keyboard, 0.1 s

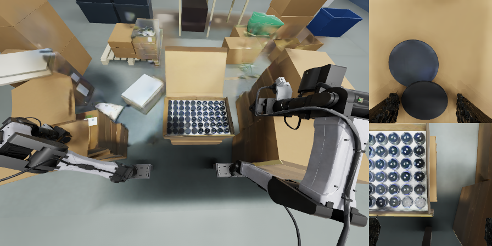R 348 418 221, -3 90 43, 100 4 1, 94. L -742 663 130, -20 98 -1, 48 10 87, 53. Camera 752, 1 94 34, 100 -1 0

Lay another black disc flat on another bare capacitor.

L> x5
